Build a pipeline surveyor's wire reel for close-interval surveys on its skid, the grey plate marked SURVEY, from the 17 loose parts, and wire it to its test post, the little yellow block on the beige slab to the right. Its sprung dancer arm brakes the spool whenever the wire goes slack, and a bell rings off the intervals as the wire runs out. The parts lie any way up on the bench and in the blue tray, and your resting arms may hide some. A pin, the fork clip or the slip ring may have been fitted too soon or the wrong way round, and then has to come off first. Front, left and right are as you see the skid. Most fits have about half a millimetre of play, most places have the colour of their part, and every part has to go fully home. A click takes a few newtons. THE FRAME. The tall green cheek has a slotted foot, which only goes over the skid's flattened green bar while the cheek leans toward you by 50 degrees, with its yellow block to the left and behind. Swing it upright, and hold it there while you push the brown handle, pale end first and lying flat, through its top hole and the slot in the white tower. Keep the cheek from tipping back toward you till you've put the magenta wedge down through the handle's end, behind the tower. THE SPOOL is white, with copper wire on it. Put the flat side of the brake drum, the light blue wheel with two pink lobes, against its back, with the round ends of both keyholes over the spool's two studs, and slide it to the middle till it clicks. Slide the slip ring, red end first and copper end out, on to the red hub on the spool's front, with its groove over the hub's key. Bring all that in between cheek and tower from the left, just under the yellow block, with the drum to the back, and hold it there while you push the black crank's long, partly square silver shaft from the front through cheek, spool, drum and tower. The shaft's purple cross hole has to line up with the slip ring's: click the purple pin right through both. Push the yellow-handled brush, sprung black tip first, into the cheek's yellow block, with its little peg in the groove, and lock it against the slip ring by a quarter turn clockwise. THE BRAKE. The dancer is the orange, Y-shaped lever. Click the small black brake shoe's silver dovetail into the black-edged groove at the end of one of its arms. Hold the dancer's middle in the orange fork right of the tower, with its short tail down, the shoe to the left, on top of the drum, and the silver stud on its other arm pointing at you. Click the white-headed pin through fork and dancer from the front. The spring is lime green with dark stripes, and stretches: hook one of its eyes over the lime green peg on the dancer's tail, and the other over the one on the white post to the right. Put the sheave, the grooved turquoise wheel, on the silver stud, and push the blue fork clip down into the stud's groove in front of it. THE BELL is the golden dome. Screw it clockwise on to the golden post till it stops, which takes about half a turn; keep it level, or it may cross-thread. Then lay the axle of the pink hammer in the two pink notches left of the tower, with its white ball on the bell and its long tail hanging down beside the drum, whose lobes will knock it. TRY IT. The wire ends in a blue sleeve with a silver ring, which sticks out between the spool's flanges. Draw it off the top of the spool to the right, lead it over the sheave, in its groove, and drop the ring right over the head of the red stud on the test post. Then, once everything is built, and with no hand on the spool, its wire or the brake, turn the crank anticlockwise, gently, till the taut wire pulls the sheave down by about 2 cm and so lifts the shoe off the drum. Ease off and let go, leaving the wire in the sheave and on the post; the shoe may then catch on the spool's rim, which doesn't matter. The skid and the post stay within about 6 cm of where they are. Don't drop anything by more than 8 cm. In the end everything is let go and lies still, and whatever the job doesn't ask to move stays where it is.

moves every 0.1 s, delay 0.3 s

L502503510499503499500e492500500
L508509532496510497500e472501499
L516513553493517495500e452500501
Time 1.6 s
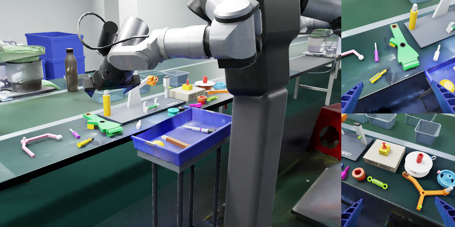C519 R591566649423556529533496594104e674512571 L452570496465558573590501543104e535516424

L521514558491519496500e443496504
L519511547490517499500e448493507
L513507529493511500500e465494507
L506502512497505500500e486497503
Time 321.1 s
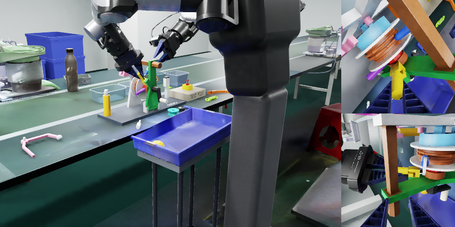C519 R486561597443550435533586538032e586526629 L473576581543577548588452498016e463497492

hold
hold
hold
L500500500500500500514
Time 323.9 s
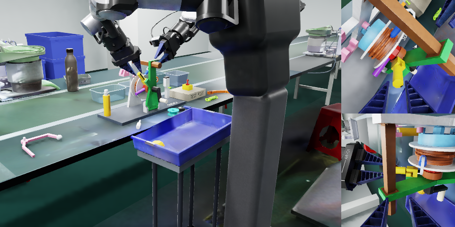C519 R487563597444551435529586543032e587526630 L470571578542577549590457490025e463495489

R533533505516483507500e517496506
R537534505516481507500e517496506
R539534505515480507500e518495506
R540533505514480506500e518495505
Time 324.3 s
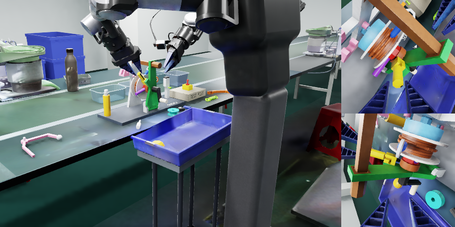C519 R499575599453561437505574567032e592524632 L470571578542577549590457490025e463495489

R540530504513480505500e517495505
R539527504511481505500e516495504
R536523503508483504500e515495503
R531519502506486503500e512496503
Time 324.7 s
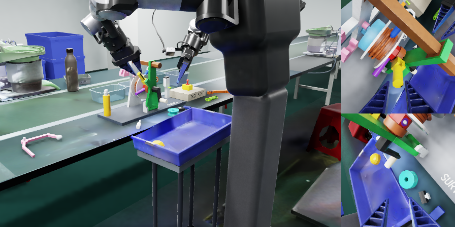C519 R515588601465570438476557579032e599522634 L470571578542577549590457490025e463495489

R523513501504489502500e509497502
R514508501502494501500e506498501
R506504501e503499501
R502501500
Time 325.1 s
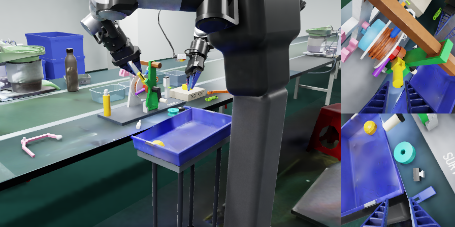C519 R526595602473574439458548577032e603520635 L470571578542577549590457490025e463495489

hold
hold
hold
R501502499502497501500e499500500
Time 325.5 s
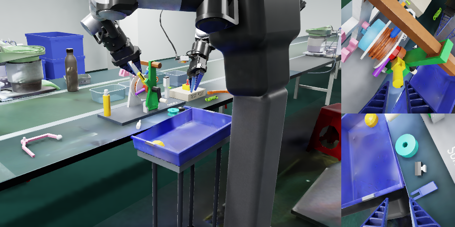C519 R529597602475575439455547576032e603520635 L470571578542577549590457490025e463495489

R501507493506487503500e491500500
R500512487512475506500e480500499
R498515483517464509500e472499497
R496515485520455511500e466497495
R492514488522450511500e461495493
R487511494524448511500e460493491
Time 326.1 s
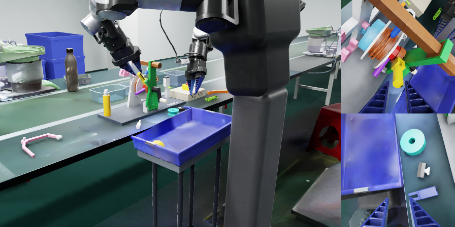C519 R529601600485582444433534567032e598520635 L470571578542577549590457490025e463495489

R482506498524449511500e462491489
R479501501522452510500e466489489
R479498501520458508500e471490489
R482496501516469506500e478492491
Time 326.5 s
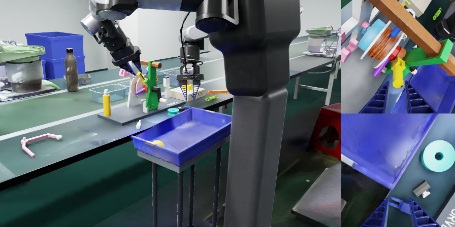C519 R525607597502596471401505509032e583518632 L470571578542577549590457490025e463495489

R489497500509481503500e487494494
R496499501504493501500e494497498
hold
hold
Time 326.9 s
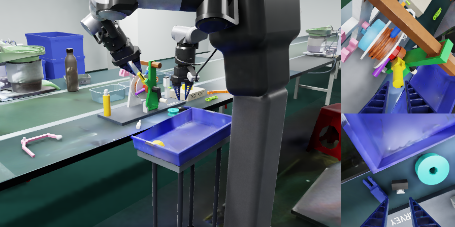C519 R516606597500600499411499454032e572514628 L470571578542577549590457490025e463495489

hold
hold
hold
hold
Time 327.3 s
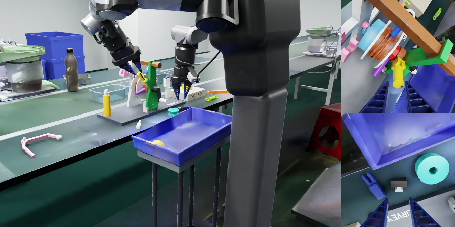C519 R516606598500600500411500454032e571514627 L470571578542577549590457490025e463495489

R500505500500500500510
R500510500500500500510
R501513500499500499510
R501513500499500499506e495497498
R501513500e494495498
R500512502
R500512501
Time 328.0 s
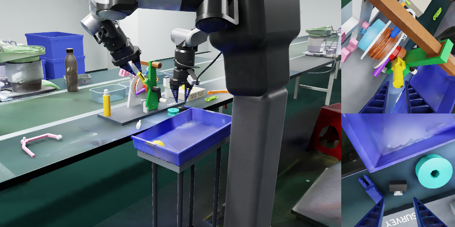C519 R516610597500600499411500453045e571515626 L470571578542577549590457490025e463495489

R501513500
R501514500
R501513500
R501508500
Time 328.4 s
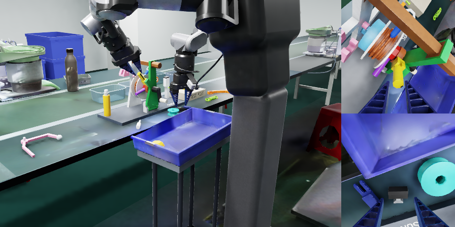C519 R516614598500600500411500453046e569515625 L470571578542577549590457490025e463495489

R501503500500500500460
R500501500500500500460
R500501500500500500469
R500501500500500500472
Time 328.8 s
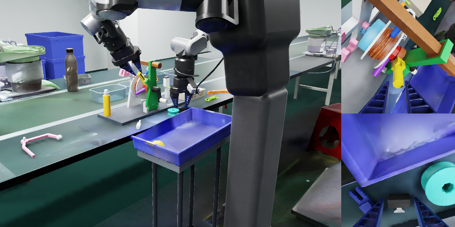C519 R516618598500600500411500454039e569517624 L470571578542577549590457490025e463495489

R500501500500501500472
R500501500500501500472
R500495500
R500489500
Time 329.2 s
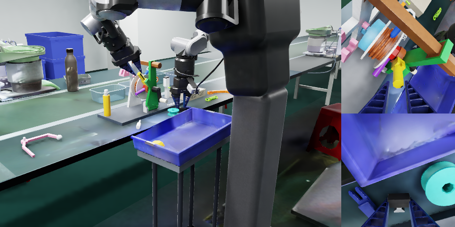C519 R516618598500600500411500454030e569517624 L470571578542577549590457490025e463495489

R499484500
R499485501
R499485501e498485504
R499484501e498483504
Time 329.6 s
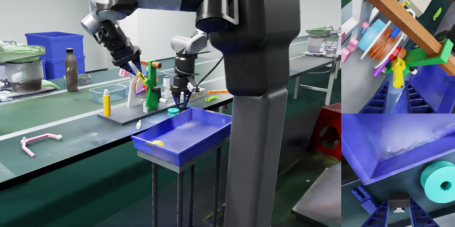C519 R517616597500600500411500454030e569516625 L470571578542577549590457490025e463495489

R499484501
R500487501
R499492500
R499496501
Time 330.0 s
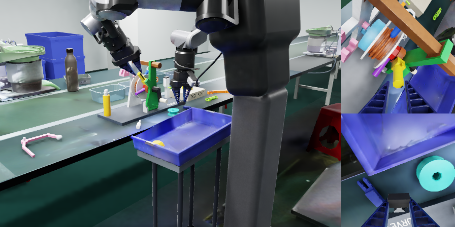C519 R516610597500600500411500454030e569511626 L470571578542577549590457490025e463495489

hold
hold
hold
hold
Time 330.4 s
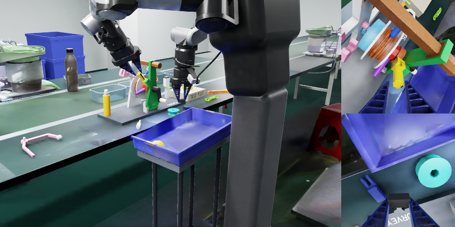C519 R516607598500600500411500454030e569509627 L470571578542577549590457490025e463495489

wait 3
R501498506e502498502
R503491522502500499490e508491507
R506480544503500498490e515482513
R510469561504501498490e523474517
R514460570504502499490e530469518
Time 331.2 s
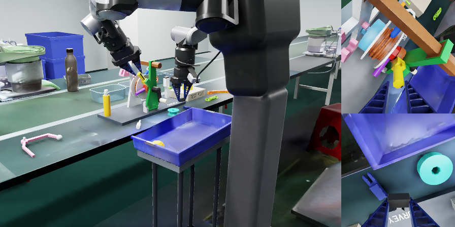C519 R517606601501600501411501454030e572507629 L470571578542577549590457490025e463495489

R518453570503501499490e535466517
R522449568e538466513
R524447560e540467510
R524450550501501502490e538471506
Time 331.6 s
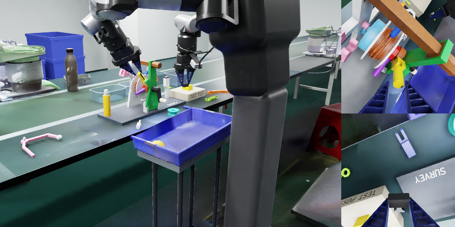C519 R523593624504600504411506454030e581497634 L470571578542577549590457490025e463495489

R521456539500501503490e535476502
R518466527499500503490e528483500
R511479516e517490500
R504492506e507496500
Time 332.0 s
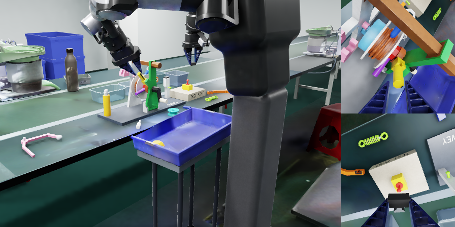C519 R534570649503600505411505454030e597484638 L470571578542577549590457490025e463495489

hold
hold
hold
hold
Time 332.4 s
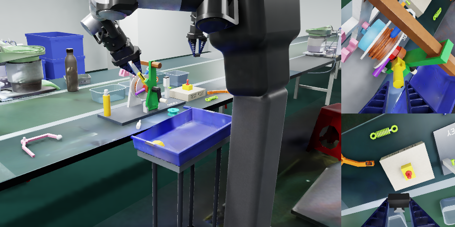C519 R537564653501600505411503454030e603482638 L470571578542577549590457490025e463495489

R501511503499500501490e502505501
R507539512496500502490e505518503
R522573523495500502490e510533505
R541595529495500501490e516542504
R556598528497499499490e519543501
R560584524e518537499
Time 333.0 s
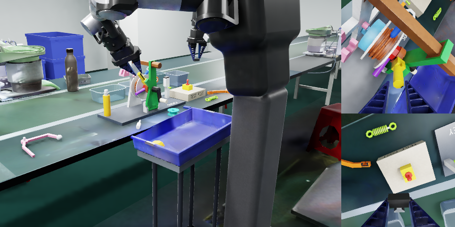C519 R537575657497600502412498453030e604486639 L470571578542577549590457490025e463495489

R545554513500500498490e513523498
R521522504e506509499
R504505500
hold
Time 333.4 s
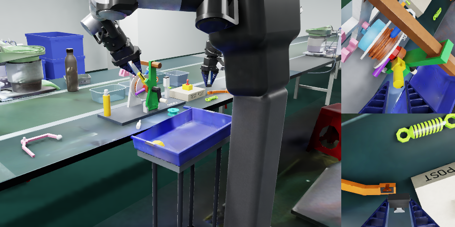C519 R559611668498600498413497451030e610501640 L470571578542577549590457490025e463495489

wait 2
R500502500
R499504500
R499504500
R500504500
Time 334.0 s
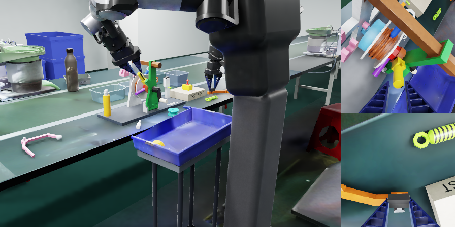C519 R560613668498600499413497451030e611502639 L470571578542577549590457490025e463495489

R501504500
R501503500
R501503500
R501504500
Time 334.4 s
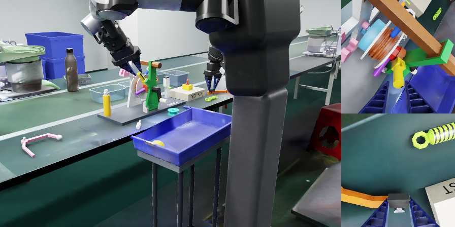C519 R560614668498600499413497451030e611503639 L470571578542577549590457490025e463495489

R501505500
R501506499
R502506498
R502505498
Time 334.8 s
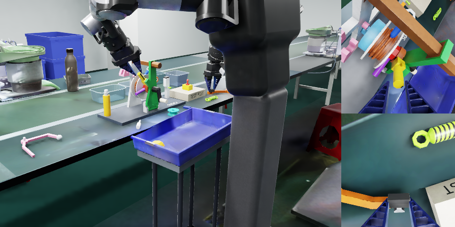C519 R560614668498600499413497451030e611504639 L470571578542577549590457490025e463495489

R503505498
R503504497
R503504497
R503504498
R503504498
R503504497
R503504497
R503504498
R503504498
R503504497
R503504497
R502503497
R501502497
R501502498500503500490
R501503498500506500490
R502503498500501499490
R503503499500495499490
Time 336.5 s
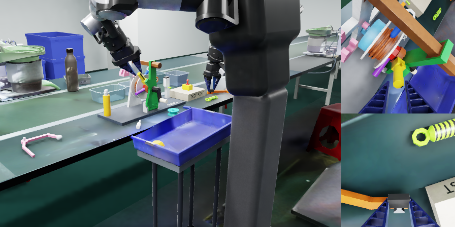C519 R559615668497600499412497452030e610504639 L470571578542577549590457490025e463495489

R504503499500492499490
R505503499500493500490
R504502498499500500490
R504503497499505499490
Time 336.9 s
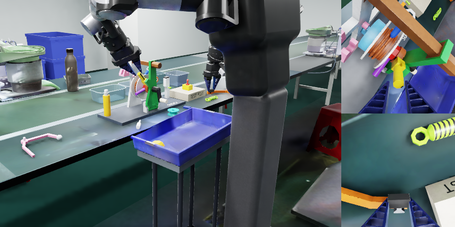C519 R559615669497600500413498451030e610504639 L470571578542577549590457490025e463495489

R504503497499507499490
R504503496499507499490
R503503496500501499490
R501501497500494499490
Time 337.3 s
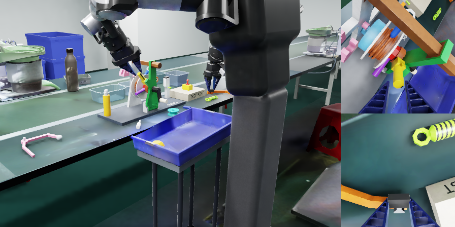C519 R559615669496600500412497453030e611504639 L470571578542577549590457490025e463495489

R500500499500493499490
R500500500500494500490
R499500501500499500490
R499500501500505500490
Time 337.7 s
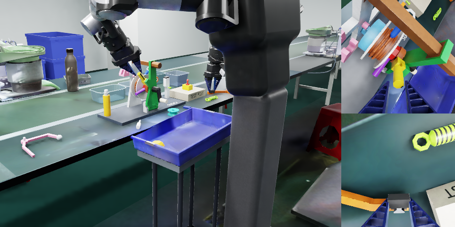C519 R560615667498600499413498451030e611504639 L470571578542577549590457490025e463495489

R500500501500504500490
R501500501
hold
R501502501
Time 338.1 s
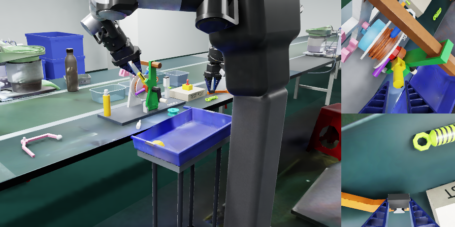C519 R560615668498600499413498451030e611504639 L470571578542577549590457490025e463495489

R501502501
hold
hold
hold
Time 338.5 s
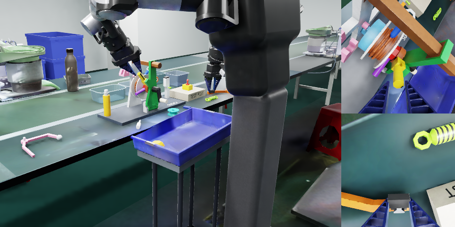C519 R560616668498600499413498451030e611504639 L470571578542577549590457490025e463495489

R500502500
R500503500
R501503499
R501503499
R501503499
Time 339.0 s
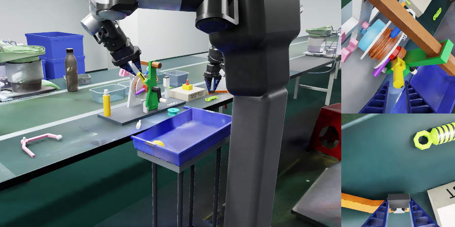C519 R560616668498600499413498452030e610505639 L470571578542577549590457490025e463495489

R500504500
R500504500
R501503500
hold
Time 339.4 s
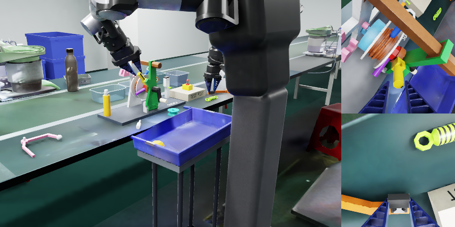C519 R560617668498600499413498452030e610505639 L470571578542577549590457490025e463495489

hold
hold
hold
R501502500
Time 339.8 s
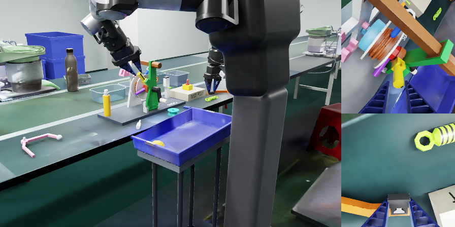C519 R560618668497600499413497452030e610506639 L470571578542577549590457490025e463495489

R501502500
R501502499
R501502499
R501502499
R501502499
R501502499
R501502499
R501502499
R501502499
R501502499
R501502499
R501502499
R501502499
R501502499
R501502499500500500514
R501502499500500500512
R501502499500500500509
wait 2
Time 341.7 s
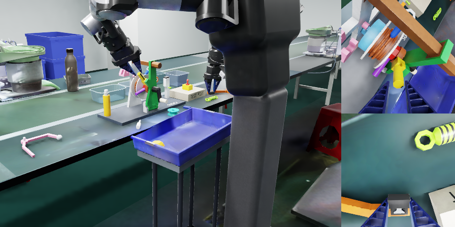C519 R560618668498600499413498452040e610506639 L470571578542577549590457490025e463495489

hold
R499494500
R499488500
R499483502
R499483502
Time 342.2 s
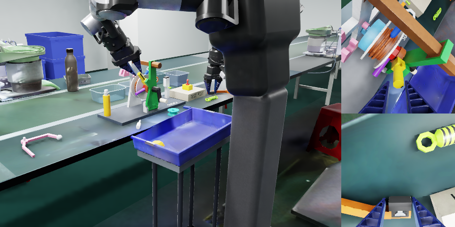C519 R560618667498600499413497451040e610505639 L470571578542577549590457490025e463495489

R499483502
R499488501
R498494501
R499497501
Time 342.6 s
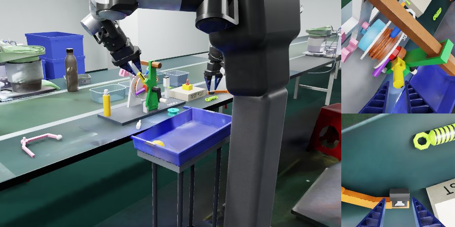C519 R560613668498600499413498451040e612503639 L470571578542577549590457490025e463495489

R499498501
R499498501
R499498501
R499498502
R499498501
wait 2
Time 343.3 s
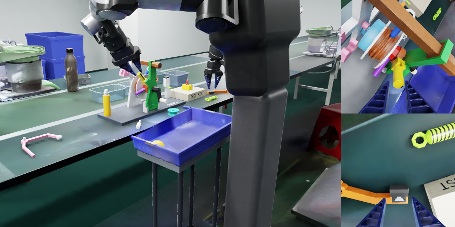C519 R560611668497600499413497452040e612501639 L470571578542577549590457490025e463495489

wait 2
R505500505500505500500e502500500
R517499515500519500500e507501499
R534498528500535499500e514501498
R546497534500543499500e517501498
R549496534500544500500e518500497
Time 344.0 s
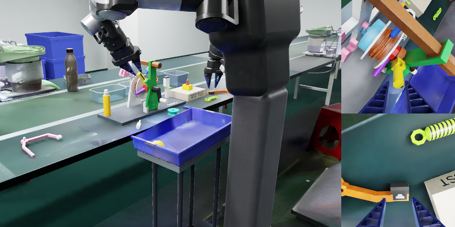C519 R561610669497600500409497458040e613501639 L470571578542577549590457490025e463495489

R544495528501538500500e516500497
R530497518501525500500e510500498
R513499507500509500500e504500499
R503501501
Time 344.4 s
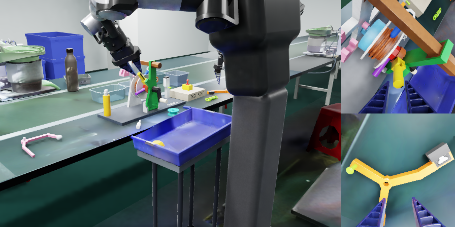C519 R578608682497600501402497517040e619501639 L470571578542577549590457490025e463495489

hold
hold
hold
hold
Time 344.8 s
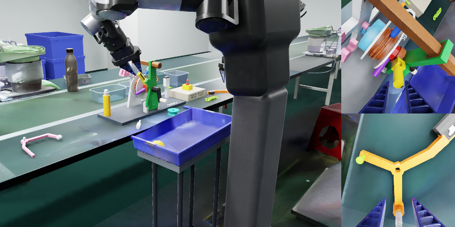C519 R584608686498600502405497532040e621501638 L470571578542577549590457490025e463495489

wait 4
R500505500500500500494
R500510501499500500494
R500512500499501500493
R501511501499501500495
R500507501
R500507501
R499508501
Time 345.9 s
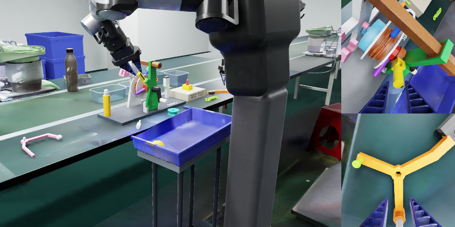C519 R584612685498600501405498532031e620504638 L470571578542577549590457490025e463495489

R500508500
R500506500
R500506500
R500507500
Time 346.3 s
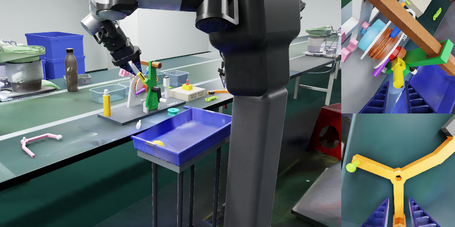C519 R584615686498600500405498532031e618506638 L470571578542577549590457490025e463495489

R500506500
R500503500500500500470
R500501500500500500470
R501500500500500500484
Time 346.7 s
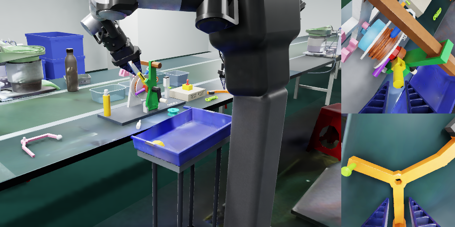C519 R583617686498600500405498532031e617508638 L470571578542577549590457490025e463495489

R501500500500500500488
R500500500500500500488
R501500500500500500488
R501494500
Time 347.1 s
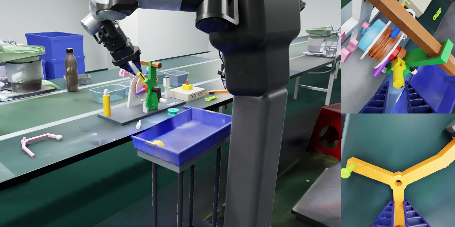C519 R583618686498600500405498532014e617508638 L470571578542577549590457490025e463495489

R500488500
R499485501
R498488501
R499494501
R499498501
R499498501
